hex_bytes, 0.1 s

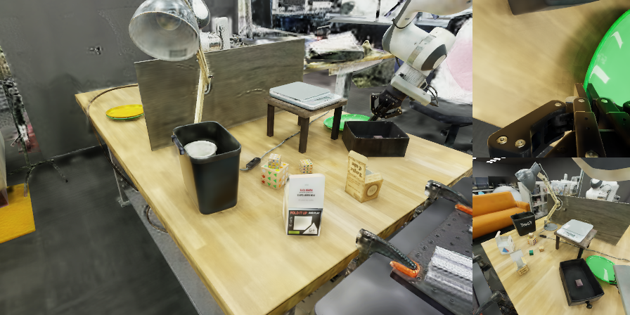R 497 441 1035, -46 88 9, -84 -47 28, 5. Camera 476, -1 49 87, 100 2 0

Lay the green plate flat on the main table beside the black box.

8027E28308068047F6FFB
